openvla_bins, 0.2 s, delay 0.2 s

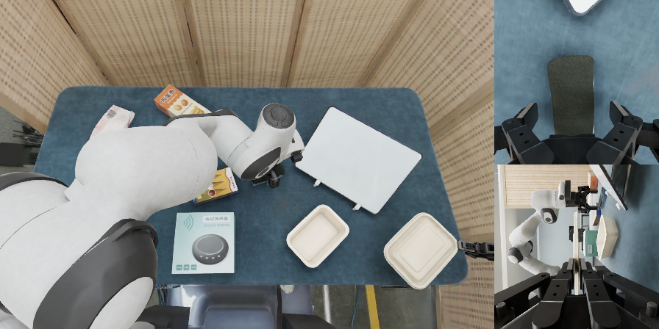R 557 211 674, -98 -19 7, -1 37 93, 6. L 59 21 853, -2 38 93, 31 88 -35, 85. Camera 839, 1 -37 -93

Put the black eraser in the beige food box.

128 128 128 128 128 128 0 128 128 128 128 128 128 255
